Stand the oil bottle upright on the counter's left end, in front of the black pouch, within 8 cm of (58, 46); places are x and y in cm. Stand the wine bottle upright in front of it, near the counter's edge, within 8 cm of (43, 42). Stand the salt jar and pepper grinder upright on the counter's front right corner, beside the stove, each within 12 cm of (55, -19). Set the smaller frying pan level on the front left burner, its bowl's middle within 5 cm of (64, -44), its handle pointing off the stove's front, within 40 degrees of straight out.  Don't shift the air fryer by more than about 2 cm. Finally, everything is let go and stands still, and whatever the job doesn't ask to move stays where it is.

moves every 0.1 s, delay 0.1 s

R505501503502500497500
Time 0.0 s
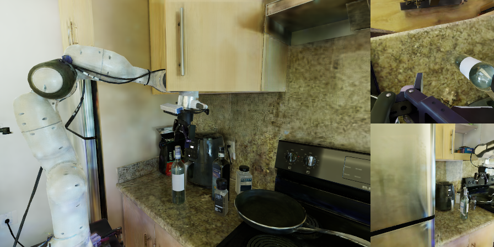C508 R493555450482598499448492585088e397486399

R509502507503501494500
R519504514507501487500
R526506519510502482500
R532507525513503475500
R535508529515504471500
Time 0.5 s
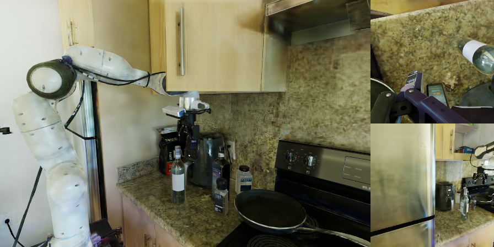C508 R503557456499600507447494585088e395486398

R536508530516505469500
R536508530516505468500
R536508529516505467500
R536509528515505467500
R533508524514504469500
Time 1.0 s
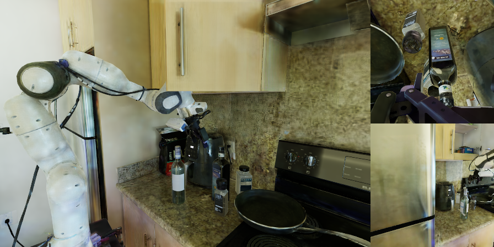C508 R519560468536590524450496587088e392487397

R531508520513503471500
R529507515511502476500
R527507512509502479500
R523506508506501485500
R519504507504501488500
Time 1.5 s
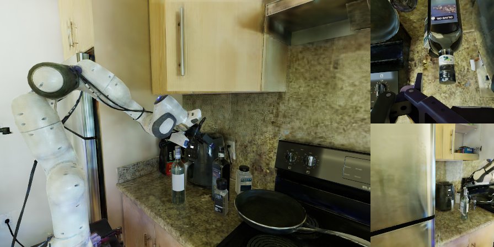C508 R531563476565566537452499588088e396486400

R513502504503501493500
R508499501501501496500
R504498499
R503497499
R503497499
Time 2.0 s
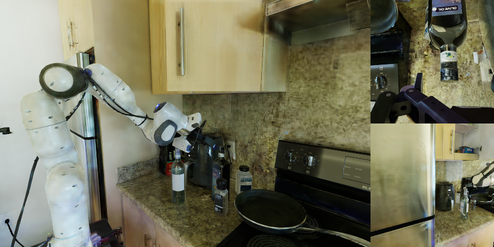C508 R533564477568562538452499588088e400487404

R503497499
R503498499
R502499499
hold
hold
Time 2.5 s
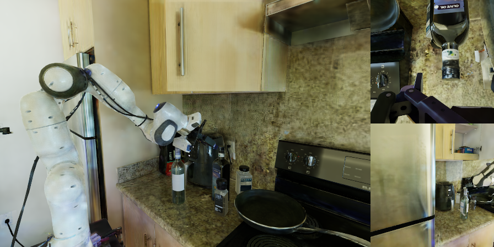C508 R534563477569562537453500588088e401487405

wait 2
R508506505
R514512509
R526521516
R536529521500499499500
R540531522
R541531522
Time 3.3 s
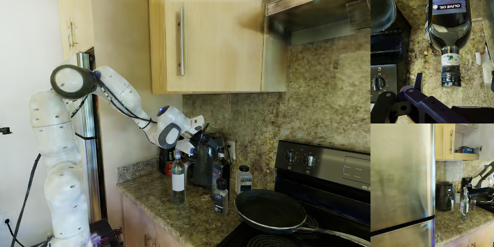C508 R539570481569561538452500588088e408488409

R535524518
R528516515
R519507510
R511501507
R506498504
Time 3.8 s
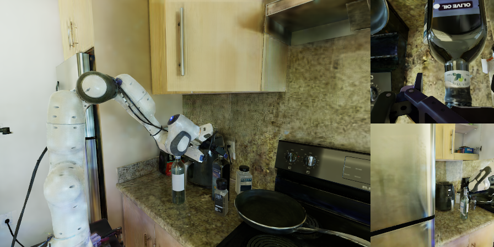C508 R548578485569561538452500588088e420491415

R504497502
R503497502
R503497502
R502498502
hold
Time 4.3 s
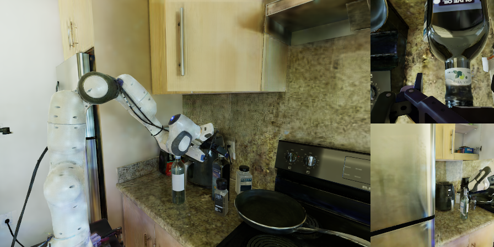C508 R549576486570561538452500588088e420492415

hold
hold
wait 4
R499500500500500501460
R499500500500500501460
R500500499500500501460
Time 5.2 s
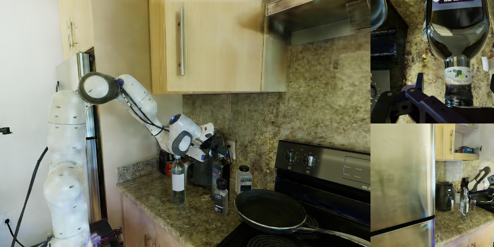C508 R549577486570561538452500588081e421492416

R500500498500501501460
R501500497500501501460
R500500498500501500460
R500500498500501500460
R500500499500501500460
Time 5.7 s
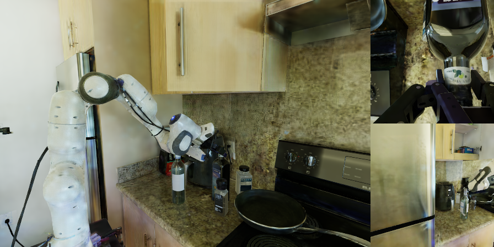C508 R549577486569561538452500588031e421492415

R499500500500500500469
R499500500500500500470
R499500500500500500471
R499500500500500500471
hold
hold
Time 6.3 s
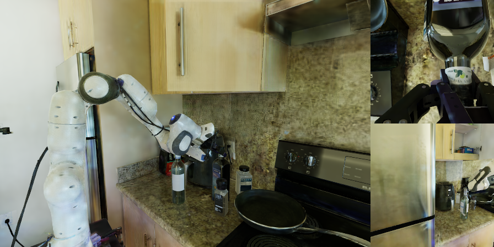C508 R549577486570561538452500588029e421492416

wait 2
R499492500
R498484500500499499490
R494471502501499498490
R490457503
R476449506502498496490
R463442507503497495490
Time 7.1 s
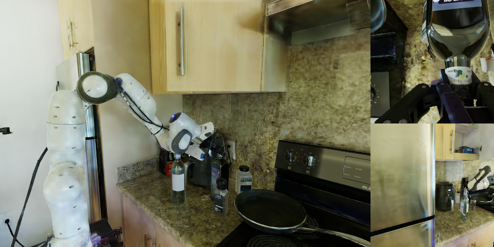C508 R547575487568563538451500587029e417491414

R455445497503496494490
R455456488503496495490
R446463475502493496490
R439471458503489497490
R432474445503486497490
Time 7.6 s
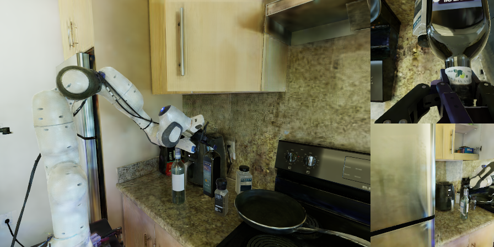C508 R535567486567561542447501585029e407488405

R425477437504481498490
R419478435505478498490
R411475443506473498490
R405470454508469497490
R400457475510464495490
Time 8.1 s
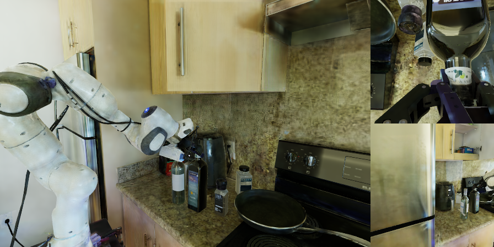C508 R510573459552569551429502570029e391498366

R399439492515461492490
R403422516518461490490
R407416530520462490490
R417420546520467490490
R424436556516471493490
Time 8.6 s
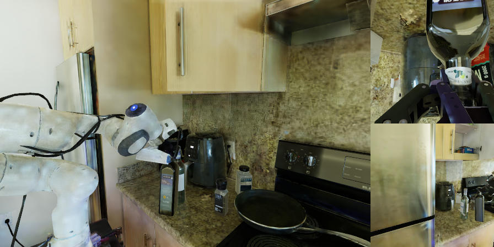C508 R476565462521566572405497531029e382524335

R435456567511478494490
R446468574507484495490
R460477579505492496490
R471482584504498496490
R481488588503503496490
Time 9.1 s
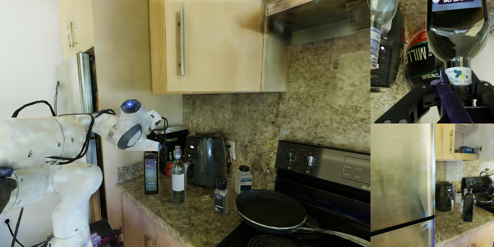C508 R454559484503560580400497507029e396530331

R488492591502506496490
R493495595501509496490
R497495598501510496490
R500495602502511495490
R500495606503512495490
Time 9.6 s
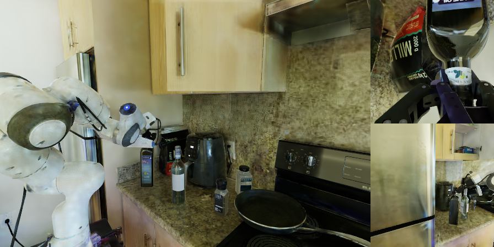C508 R443565515507561579401496511029e409502361

R499496605504512495490
R498496603504511495490
R498497593505509495490
R499497583506508496490
R503494566507507497490
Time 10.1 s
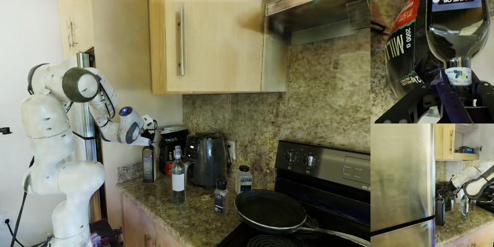C508 R439572545517563576402500522029e405487399

R507491552507506498490
R510488536507504498490
R511484525508503498490
R510486516506502498490
R508489511505501499490
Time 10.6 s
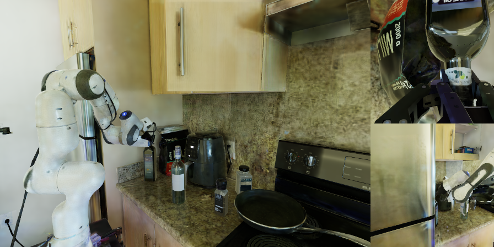C508 R439576555520562575403500526029e401488416

R507492509504501499490
R506495509503501499490
R506498508
R506501508502501500490
R506501508
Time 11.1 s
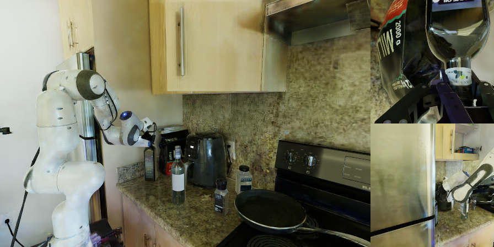C508 R439576556520562576403500526029e401488417

R505501507
R505501506
R505501506
R505501505
R505501505
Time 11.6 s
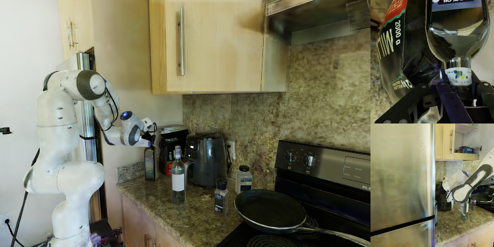C508 R439576556520562576404500526029e401488418

R504501505
R503501504
R502501502
hold
hold
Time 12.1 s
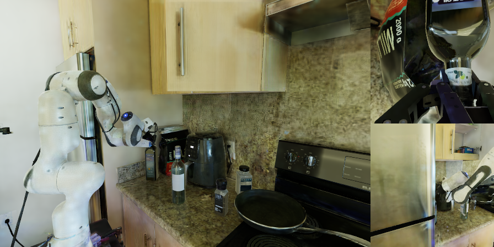C508 R440576558521561577404499527029e401488419

hold
hold
hold
hold
hold
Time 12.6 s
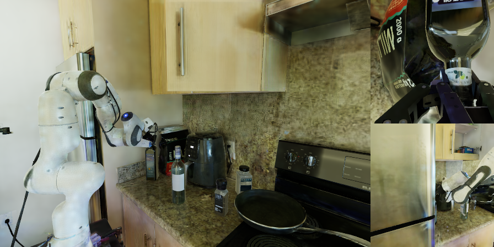C508 R440576558521561577404499527029e401489420

hold
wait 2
R499500498499499499540
R499500498499499499540
R497494491499499499540
R495487484500500500540
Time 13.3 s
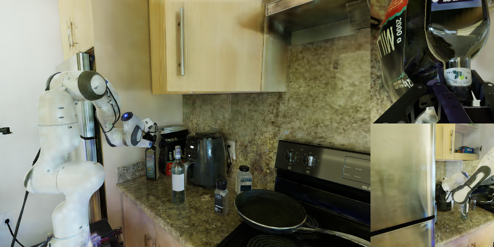C508 R440577558521561576403501526045e401488418

R496476466500501501540
R496465450500501501534
R510464430499503501525
R523466416498505501516
R535473404497508502508
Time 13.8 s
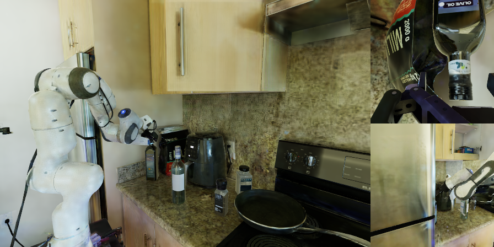C508 R442571548523562575404501528084e398487407

R540478400497510502500
R536479398498512502500
R532478398498513502500
R529476399498514502500
R528474400498514502500
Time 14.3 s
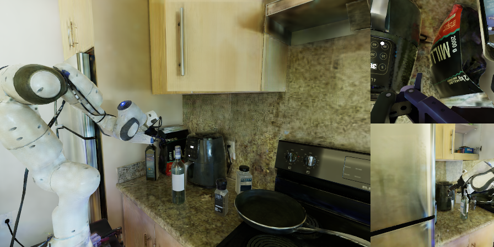C508 R460564515533566568410501543088e388490379

R531481407498514502500
R534488414498514502500
R533500429499512502500
R533508443499510502500
R525511461499506502500
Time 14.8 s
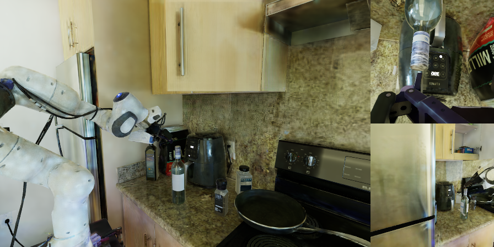C508 R476559482544569557420501561088e369501364

R519511474500504502500
R511506486
R505503493
R503501496
R502501498
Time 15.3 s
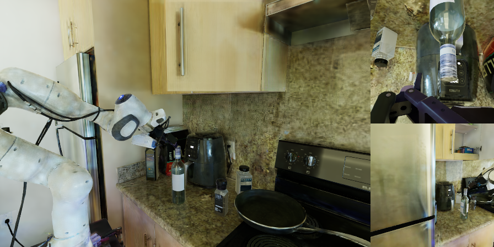C508 R481562476546570555423501564088e367501364

R502501498
R502501498
R501501498
hold
hold
R498499503
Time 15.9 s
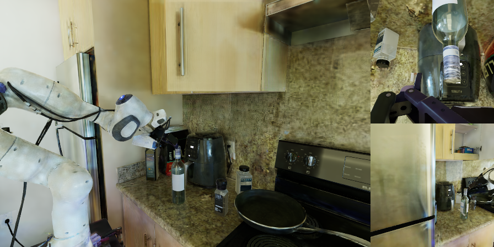C508 R482562474545571554423500564088e367501363

R498499503
R498499503
R498499502
R499499501
hold
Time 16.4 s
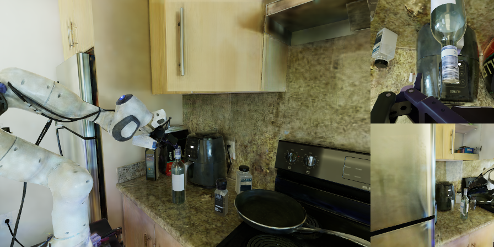C508 R481562475545571555422500563088e369501364

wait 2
R504505505
R509512510
R516523518
R522534524
R525537526
R526537526
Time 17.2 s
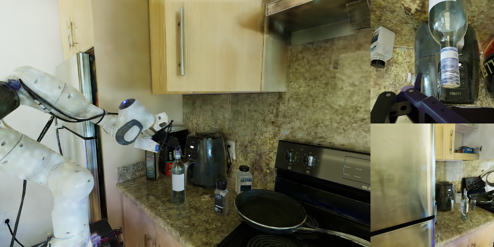C508 R484568480545569556422499563088e376497368

R523528522
R521520518
R517510513
R513504508
R510500505
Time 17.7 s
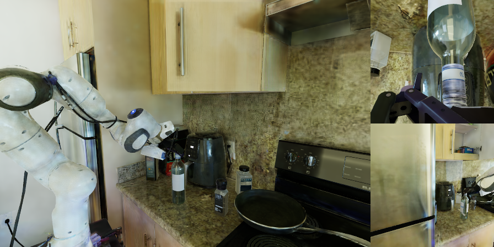C508 R488577485544571555422500563088e387491376

R508498503
R507498503
R506498503
R505499503
R504500502
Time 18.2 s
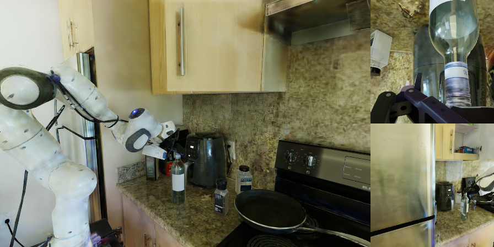C508 R490576485545570555422500563088e388490377

R502501502
hold
hold
hold
hold
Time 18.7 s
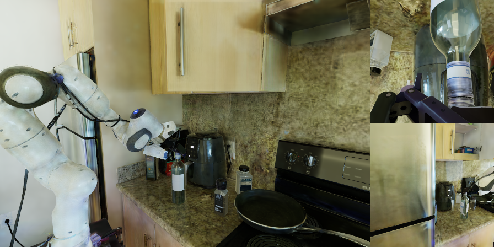C508 R491577486545570555423500563088e389490379

hold
R499499500500501500460
R499499499500501500460
R499499499500501500460
R500500498500501501460
R501500497500501501460
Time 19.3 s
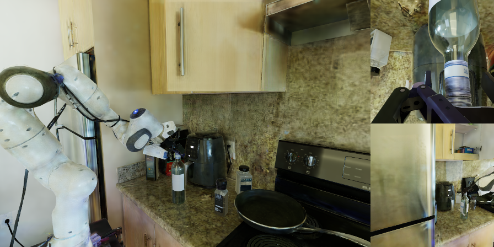C508 R490577487545570555422500563058e389490379

R501500497500501501460
R501500497499501500460
R500500498499501500461
R499500499500500501470
R499500500500500501471
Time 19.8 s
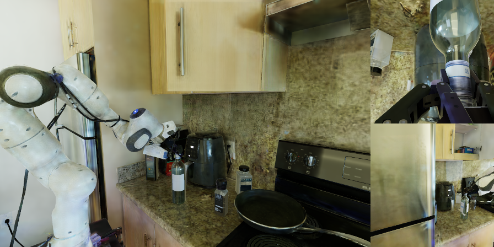C508 R491576486546570554423500564030e388490379

R499500500500500501471
R499500500500500501471
hold
hold
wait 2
R499492500
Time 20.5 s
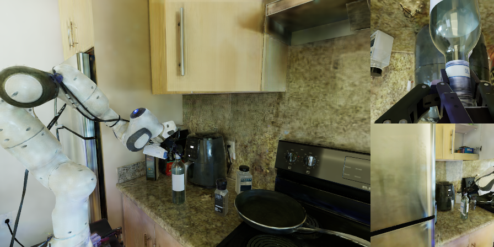C508 R491576486545571554423500564030e388490379

R499484500501499499490
R496473502
R493463505503499497490
R481460516504497495490
R471460525505495494490
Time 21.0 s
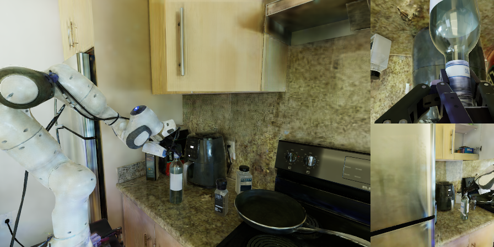C508 R488574487543572554423498563030e385491378

R455467537504493494490
R443474544503491495490
R433481549503490496490
R427484551503489496490
R425485551504488496490
